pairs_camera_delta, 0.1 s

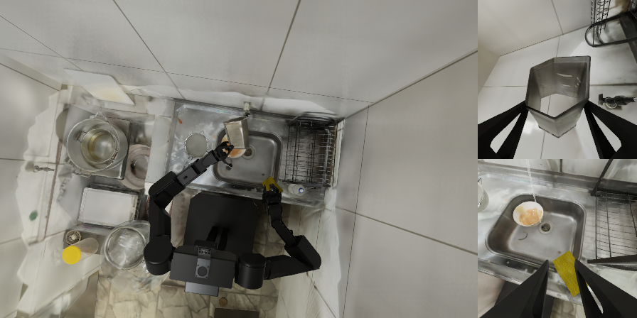R 168 152 1392, -8 -66 75, 99 -11 1, 40. L -28 -73 1266, 82 -48 -32, 18 -32 93, 87. Camera 1566, 0 -6 -100

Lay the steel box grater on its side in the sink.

R: position x=+0 y=+0 z=+0 rotation rx=-0.1 ry=+0.0 rz=+0.0 grip=+1 | L: position x=+38 y=+27 z=+38 rotation rx=+6.5 ry=-13.6 rz=+8.4 grip=-40
